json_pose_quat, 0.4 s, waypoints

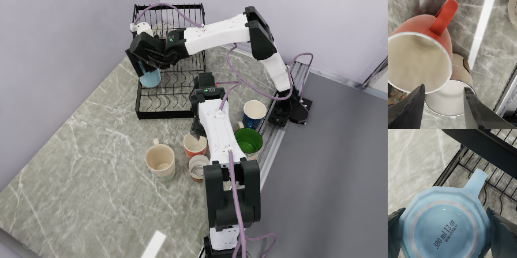R 522 -129 180, 78 -37 -51, -42 -91 2, 74. L 190 34 147, 7 -25 -96, -98 -18 -3, 39. Camera 32 390 862, 25 -44 -86, -88 -47 -1
{"right": {"position": [0.522, -0.129, 0.180], "rotation": [0.112, 0.850, -0.181, 0.482], "gripper": 0.074}, "left": {"position": [0.190, 0.034, 0.147], "rotation": [0.075, 0.759, -0.638, 0.110], "gripper": 0.039}}

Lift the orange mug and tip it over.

{"right": {"position": [0.517, -0.128, 0.120], "rotation": [0.103, 0.849, -0.182, 0.485], "gripper": 0.034}, "left": {"position": [0.191, 0.033, 0.083], "rotation": [0.076, 0.759, -0.637, 0.112], "gripper": 0.040}}
